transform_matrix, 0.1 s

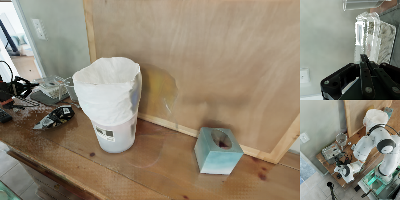R 457 327 96, 98 -13 -16, -16 0 -99, 2. Camera 75 -559 525, 75 34 -56, 44 -90 5
matrix: -0.128 -0.159 0.979 0.457 -0.992 0.000 -0.129 0.327 0.020 -0.987 -0.158 0.096; gripper: 0.002

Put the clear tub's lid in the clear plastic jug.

matrix: -0.130 -0.067 0.989 0.455 -0.991 -0.014 -0.131 0.322 0.023 -0.998 -0.065 0.145; gripper: 0.000
